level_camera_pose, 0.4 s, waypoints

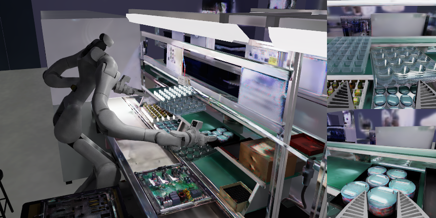R 270 712 1494, 64 29 71, 74 1 -67, 52. L -141 633 2069, 87 34 36, 38 0 -92, 119. Camera 937, 0 34 94, 100 0 0
R568678623564529571574501433052 L465658767587534536538500408119

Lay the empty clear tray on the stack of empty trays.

R568678624563529572575500434065
